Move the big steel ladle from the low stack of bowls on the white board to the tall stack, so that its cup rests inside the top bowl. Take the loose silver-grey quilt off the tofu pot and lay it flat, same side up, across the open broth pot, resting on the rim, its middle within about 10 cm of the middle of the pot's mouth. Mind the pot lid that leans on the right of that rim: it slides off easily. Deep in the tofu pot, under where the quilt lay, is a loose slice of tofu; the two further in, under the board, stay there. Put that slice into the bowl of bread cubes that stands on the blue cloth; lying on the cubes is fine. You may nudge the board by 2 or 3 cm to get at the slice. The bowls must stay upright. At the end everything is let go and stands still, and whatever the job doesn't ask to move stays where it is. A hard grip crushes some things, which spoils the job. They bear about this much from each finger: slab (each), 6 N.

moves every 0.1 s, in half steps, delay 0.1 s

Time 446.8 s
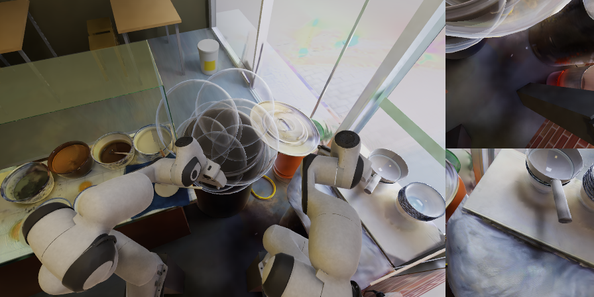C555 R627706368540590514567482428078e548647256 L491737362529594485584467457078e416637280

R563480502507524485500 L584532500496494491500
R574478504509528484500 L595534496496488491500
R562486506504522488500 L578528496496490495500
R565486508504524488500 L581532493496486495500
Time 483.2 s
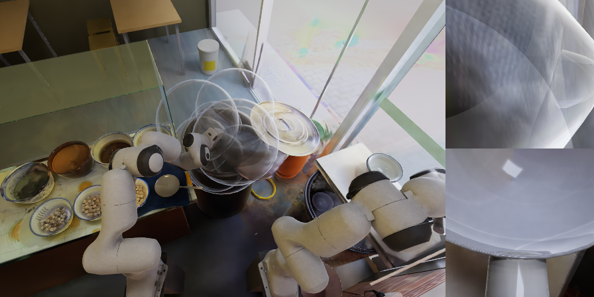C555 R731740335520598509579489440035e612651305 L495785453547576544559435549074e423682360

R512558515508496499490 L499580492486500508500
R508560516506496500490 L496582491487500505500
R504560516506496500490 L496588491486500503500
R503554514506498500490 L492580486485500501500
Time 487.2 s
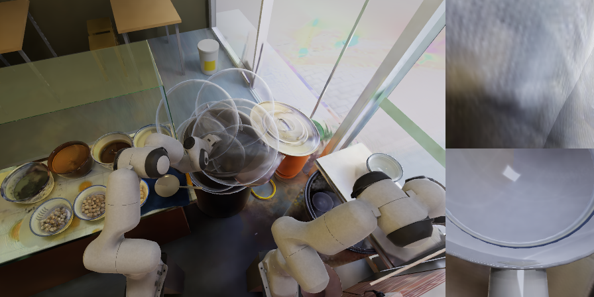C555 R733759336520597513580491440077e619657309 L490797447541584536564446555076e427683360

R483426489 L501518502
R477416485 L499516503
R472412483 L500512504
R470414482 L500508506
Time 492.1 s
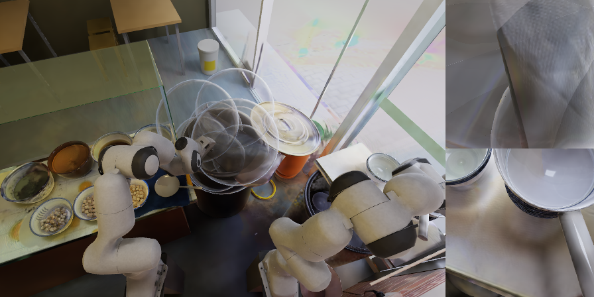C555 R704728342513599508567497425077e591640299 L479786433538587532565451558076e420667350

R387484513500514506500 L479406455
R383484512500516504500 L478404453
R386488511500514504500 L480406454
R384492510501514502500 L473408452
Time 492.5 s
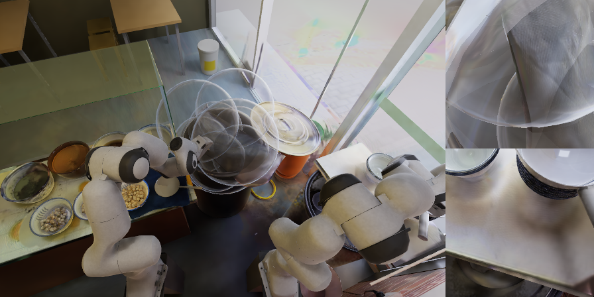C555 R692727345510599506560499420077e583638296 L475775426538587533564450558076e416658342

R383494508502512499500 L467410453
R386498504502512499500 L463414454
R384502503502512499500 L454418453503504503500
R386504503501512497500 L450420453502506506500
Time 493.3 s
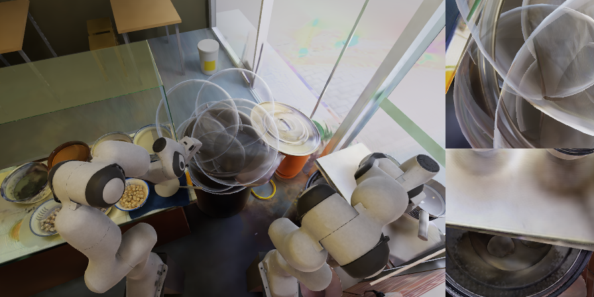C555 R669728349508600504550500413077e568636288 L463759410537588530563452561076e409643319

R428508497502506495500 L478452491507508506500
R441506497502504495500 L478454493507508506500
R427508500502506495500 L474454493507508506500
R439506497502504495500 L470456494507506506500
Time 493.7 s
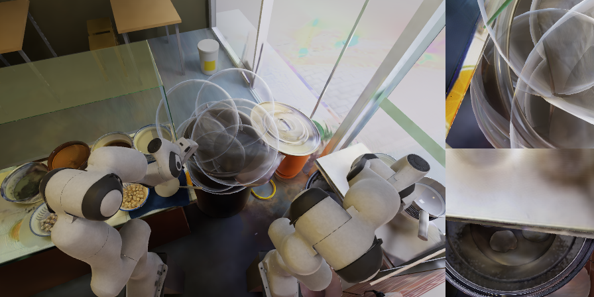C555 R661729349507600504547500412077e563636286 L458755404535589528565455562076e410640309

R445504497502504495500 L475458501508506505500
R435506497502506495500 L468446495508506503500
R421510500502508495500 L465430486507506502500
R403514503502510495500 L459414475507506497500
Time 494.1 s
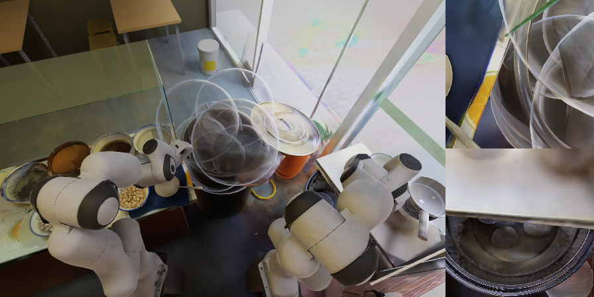C555 R656730350507600503544499410077e560637284 L451755400529592526568461562076e407638302

R413512501504508494500e436516449 L466410483511506494500
R408512499504508494500e434518444 L461402481512506491500
R407512497504510494500 L459398475511506494500
R402514496504510494500 L451396467511506496500
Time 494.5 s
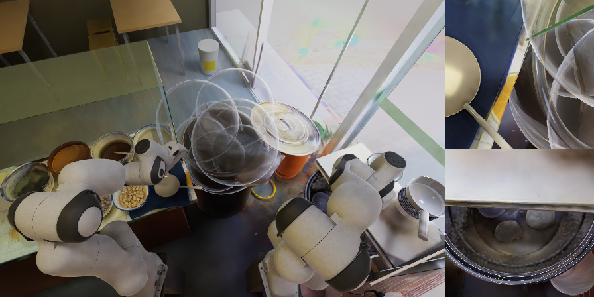C555 R645732352507600502540499408077e554638281 L443750394529593522569464563076e399638292

R417512495504508494500 L462406478514504497500
R439508491504506494500 L455406476514504497500
R459506488505504496500 L451408472513504500500
R472504489506502498500 L441404469511504502500
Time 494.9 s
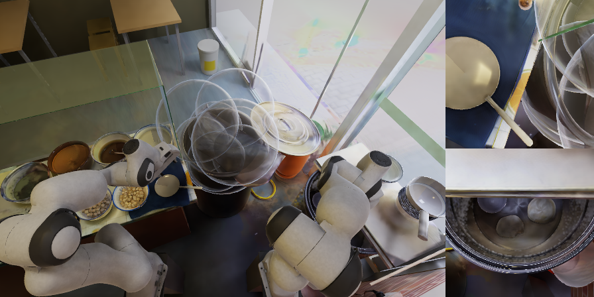C555 R638733353509600501537498407077e550639277 L437744388529593520569465564076e392640281

R477504490506502498500 L450410480514502503500
R479504491 L445410478516502503500
R479504491 L439412474514502503500
R480504493 L430412469513502506500
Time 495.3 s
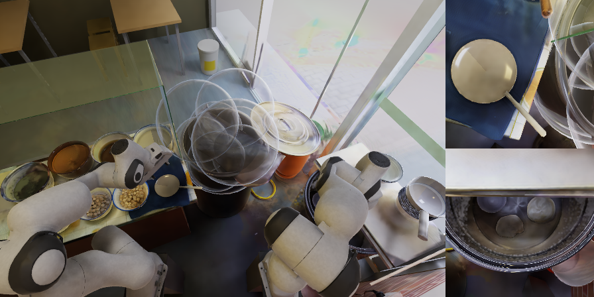C555 R637733352509600501537497407077e549640276 L428738381528594517569467564076e386645266

R483502496506500498500 L440418478515502505500e456562395
R487500500 L434418478519502504500e453572392
R493498503 L431418475520502501500
R500498504 L420418468519500499500
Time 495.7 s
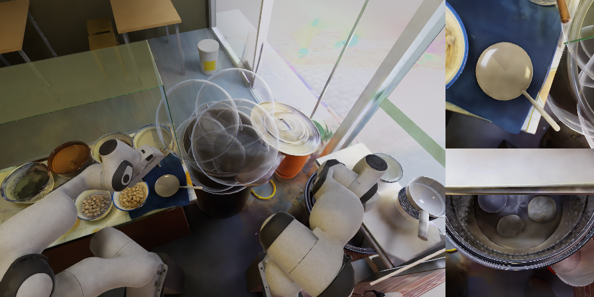C555 R635734351510599503536499407077e546641274 L420733375527595515571469564076e382651255

R502500506 L429424477519500499500
R504502505 L424426473523502498500e456600399
R504502505 L417428472525504497500e452614401
R503502503 L411426467524506495500
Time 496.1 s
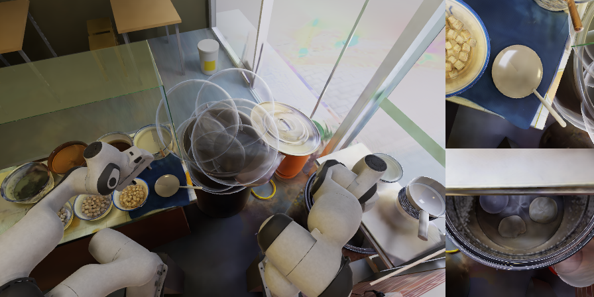C555 R634733351510599504536500407077e545641273 L411729369529595516569468565076e378660244

R505502502 L424430475523504493500
R505502502 L415428474526504495500e464622417
R505502502 L405430474525504497500e469626424
R505502502 L394430469525504497500
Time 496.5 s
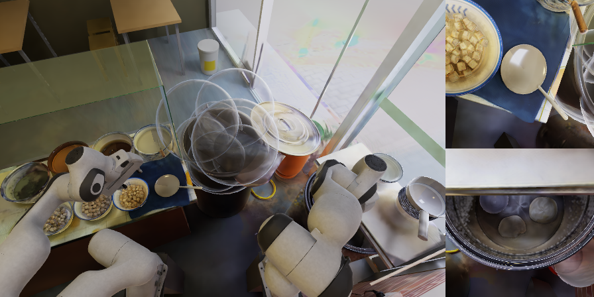C555 R634733351510599504536500407077e545641273 L405726363534593517568464563076e374671235

R505502502 L407432480525502497500
R505502502 L399434476525500497500e478620446
R505502502 L391436473523500498500e482618451
R505502502 L383436467525500497500
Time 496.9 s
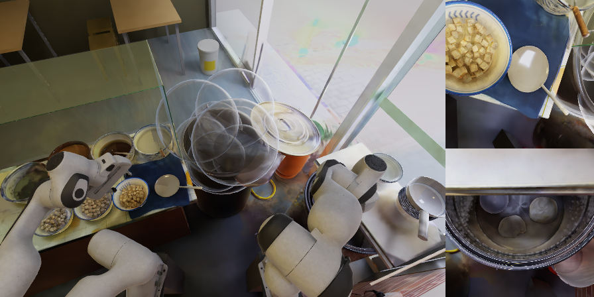C555 R634733351510599504536500407077e546641274 L396723358538591519567459562076e371683228

R505502502 L396440475525500497500
R503502503 L391442473525498497500
L385446467523498498500e503582469
L374446462521498499500e506576472
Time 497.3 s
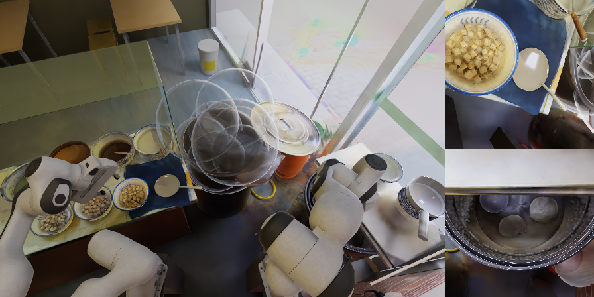C555 R635734352510599503537499407077e547641274 L385719353544587521565453559076e370694223

L388450470522498500500
L385448468522498500500
L383450463522498500500
L374450456521498499500
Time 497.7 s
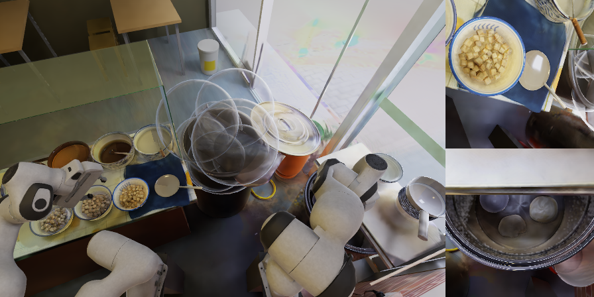C555 R635734352510599503537499407077e547641275 L375716348548585523564449557076e371699221

L387454461519496499500
L384454460519496499500
L383454457520496497500
L377452450520496497500
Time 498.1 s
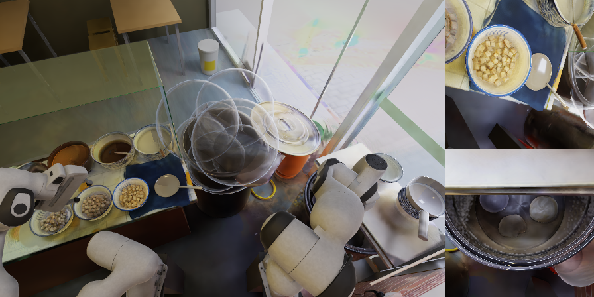C555 R635734352510599503537499407077e547641275 L365713343550583524563446556076e371702220

L392454457520496497500
L391454454520496497500
L389454450519496495500e502512495
L385452445519498495500e501508497
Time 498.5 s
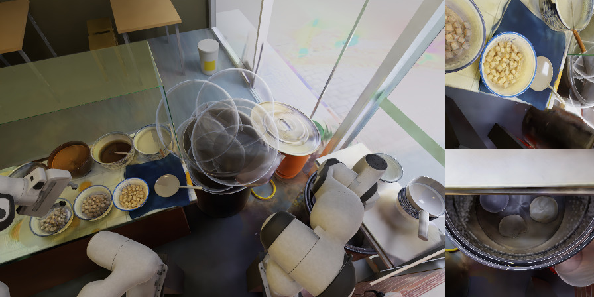C555 R635734352510599503537499407077e547641275 L353711338553581526561443554076e371703220

L396454452519498495500
L401456454518496496500
L412458459516496496500
L418458463514496497500
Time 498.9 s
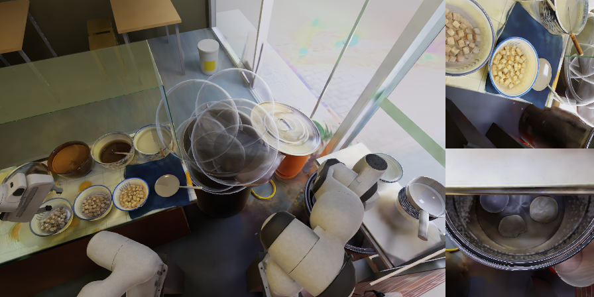C555 R635734352510599503537499407077e547641275 L344709333556578528559439553076e371704220

L423460467514498497500
L429462471513498500500
L435464475513498500500
L440464476513498500500
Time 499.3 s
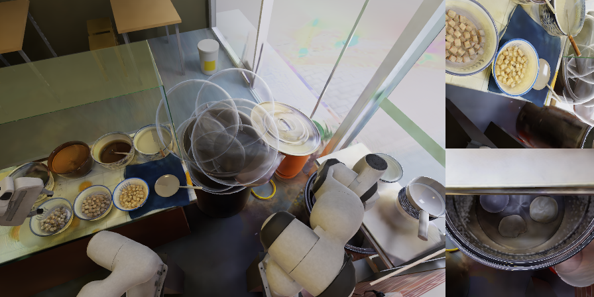C555 R635734352510599503537499407077e547641275 L338707330558576529558437552076e370704221

L441466475513498500500
L441466475513496501500e501486502
L441468475511496502500e501484502
L446468476511496502500
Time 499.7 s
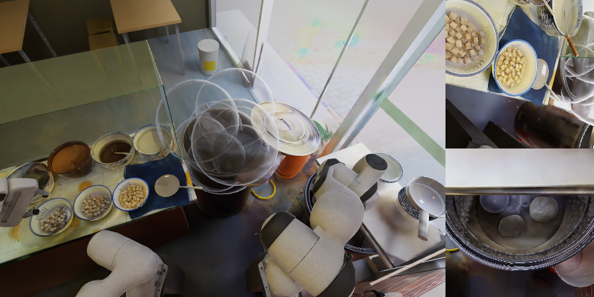C555 R635734352510599503537499407077e547641275 L336707329559575530557435551076e369704221

L451470478510496503500
L454470479510496503500
L457472482508496503500
L457472482508496503500
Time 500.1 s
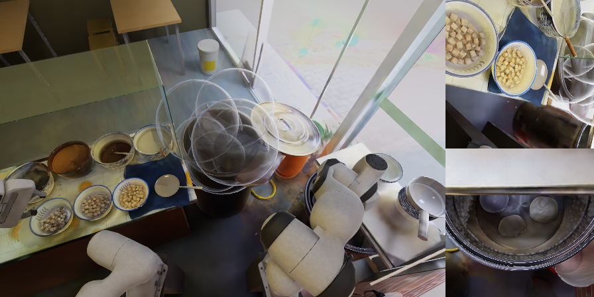C555 R635734352510599503537499407077e547641275 L335706328560574530556434550076e369704222

L459472481508498505500
L459470481508496505500
L461472483508496503500
L472478487505496502500
L484486491
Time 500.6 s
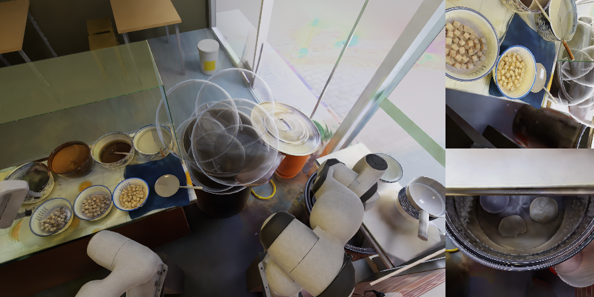C555 R635734352510599503537499407077e547641275 L331704327559574533556433549076e369703222

L497494497
L502500499
L504504500
L504504500
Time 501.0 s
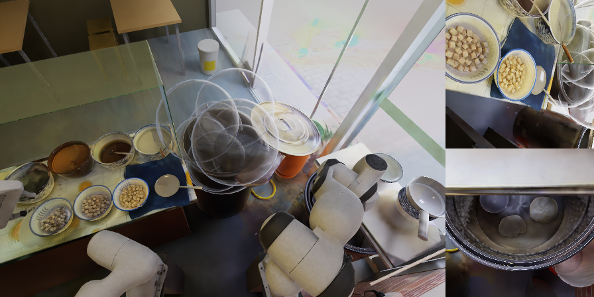C555 R635734352510599503537499407077e547641274 L329702326558574534557434549076e369701222

L504504500
L504504500
L504504500
L504504500
L504504500
L504504500
L503504501
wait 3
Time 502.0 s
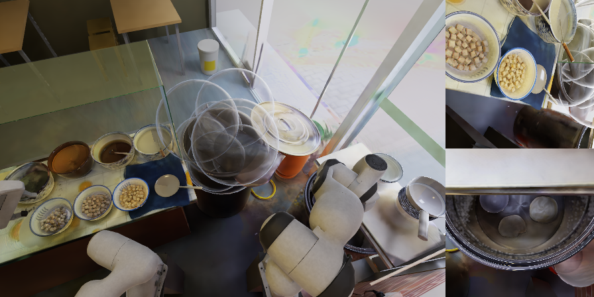C555 R635734352510599503537499407077e547641275 L330703326558574533557434549076e369702222

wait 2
R501502504e505498502
R506510517504498505500e522492513
R513524536510494509500e547484529
R524546557515490516500e580474553
R539572575517488521500e618468581
R555602588517490523500e655466610
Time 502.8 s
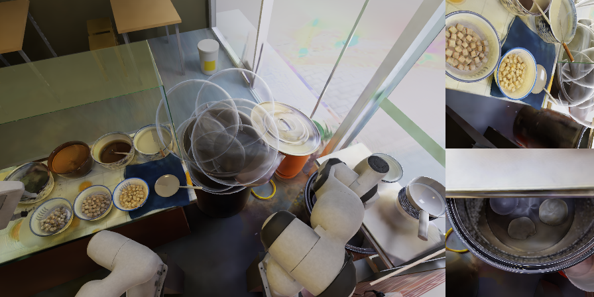C555 R636735356507599512539509408077e551639278 L330703326558574534556433549076e369702222

R572630595516492524500e685474640
R587656593510494522500e703490665
R597680581504498516500e708514682
R601702562499502509500e704540694
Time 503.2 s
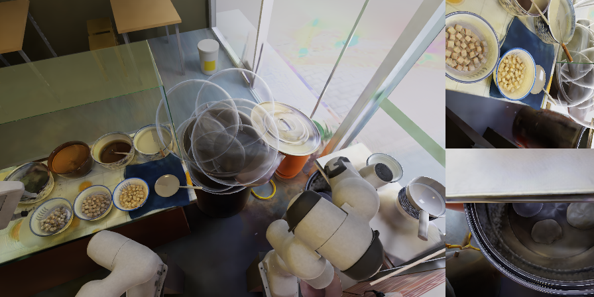C555 R644751366498597524539522411077e570638292 L330703326558574534556433548076e369702222

R600718537493504503500e691568695
R594724511484504497500e671590692
R587720486478502491500e648608682
R578708468474500488500e623620667
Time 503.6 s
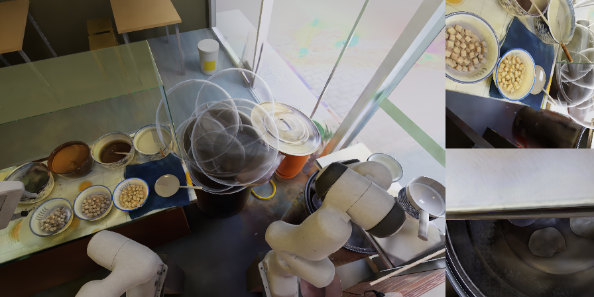C555 R656779366500598521535520409077e592644314 L330703326558574534556433548076e369702222

R567688457471500485500e599622649
R555660454471498485500e576616627
R545630460474496488500e556602603
R532594477481496490500e535580576
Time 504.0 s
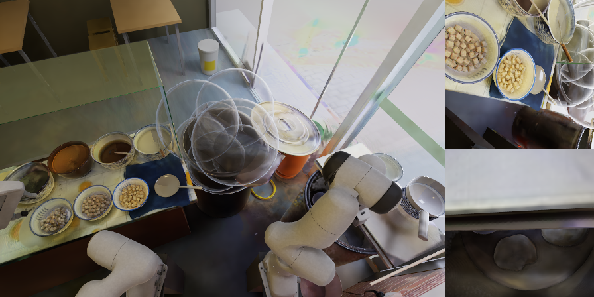C555 R663802356507599508534505406077e605656330 L330703326558574534556433548076e369702222

R524560495489494493500e520556552
R516538509494494496500
R512524515495494498500
R509522514496496500500
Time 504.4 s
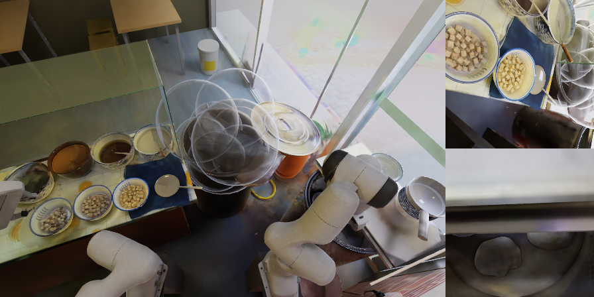C555 R665806354509599505535502406077e608662335 L330703326558574534556433548076e369702222

R507522512496496500500
R504524511
R504524509
R505524507
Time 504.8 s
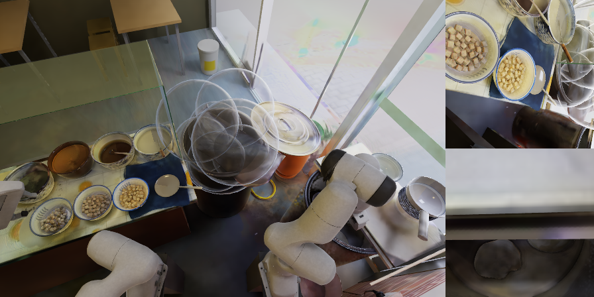C555 R666807355510599504536500407077e607663337 L330703326558574534556433549076e369702222

R503518503
R504510500
hold
R500494500
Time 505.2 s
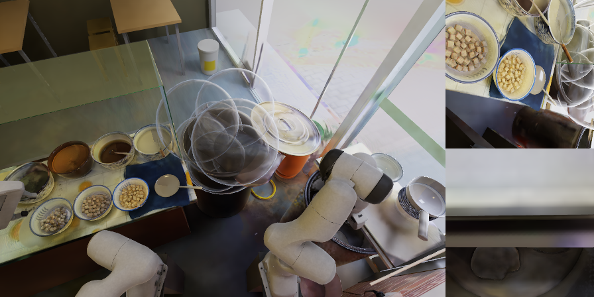C555 R667810355509600503536499407077e608666339 L330703326558574534556433549076e369702222

R498490501
R496490500
R496492500
R496492500
R496492500
R496492500
R496492500
R510492505
R521492509
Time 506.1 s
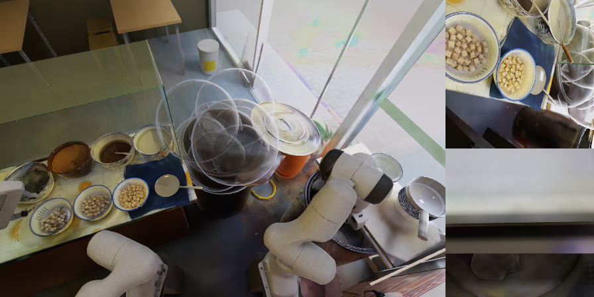C555 R667810356509600503536499407077e608666339 L330703326558574534556433549076e369702222

R530496510
R532498511
R530502512
R528506511
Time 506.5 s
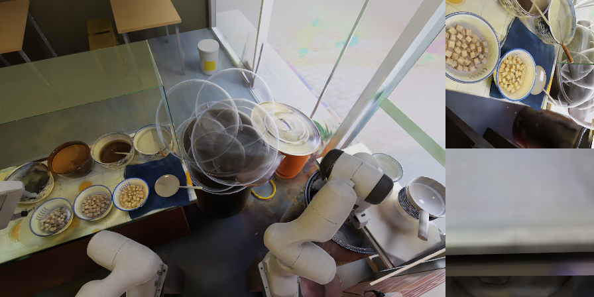C555 R670808357509599505535501406077e608665339 L330703326558574534556433549076e369702222

R527510509
R522512507
R524514506496496500500
R526516505493496498500
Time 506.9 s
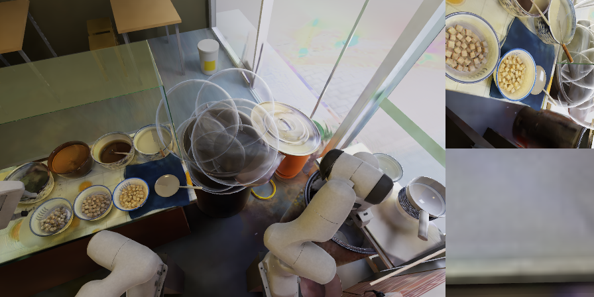C555 R672807358509599506535503406077e608665339 L330703326558574534556433549076e369702222

R525518503493496498500
R520520501493496498500
R520520501492498497500
R520520501492498497500
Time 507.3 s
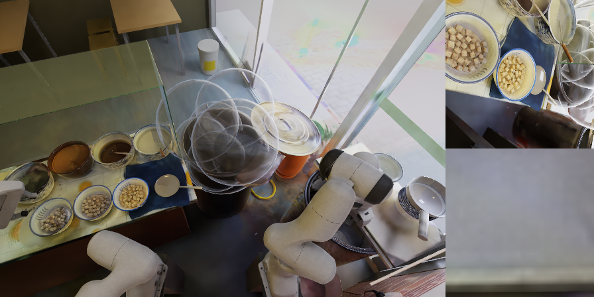C555 R673807359508599506536503407077e608665339 L330703326558574534556433549076e369702222

R520520501492498497500
R520520501492498497500
R520520501495498498500
R520518501
R520516501
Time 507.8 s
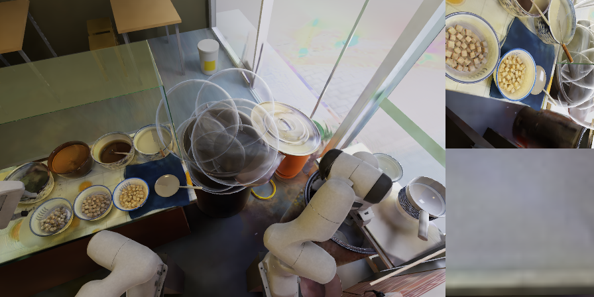C555 R673808359508600504536501407077e608666339 L330703326558574534556433549076e369702222

R519510504
R519508504
R519506504
R519506504
R519506504
R519506504
R519506504
R519506504
R519506504
R519506504
R519506504
R524506506
R529506508
R531506510
R531506510
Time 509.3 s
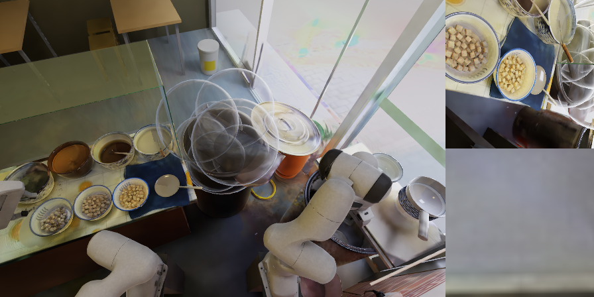C555 R673808358507600504536501407077e608667340 L330703326558574534556433549076e369702222

R531506510
R531506510
R531506510
R531506510
R531506510
R531506510
R531506510
R531506510
R531506510
R531506510
R531506510
R531506510
R559506520
R587506531
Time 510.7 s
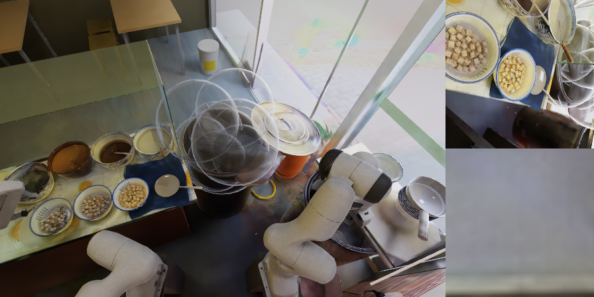C555 R673808358506600504536501407077e608667340 L330703326558574534556433549076e369702222

R587506531500498494500
R500500500500500500500
hold
R497500497
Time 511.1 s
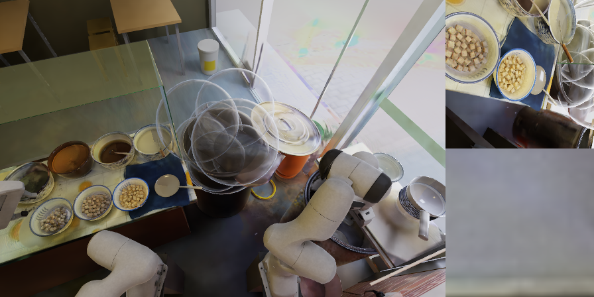C555 R674809359504600504536502407077e608667340 L330703326558574534556433549076e369702222

R497500497
R502500499
R509500501
R514502503
R519502506
R521502505
R526502507
R531504510
R533504509
R533504509
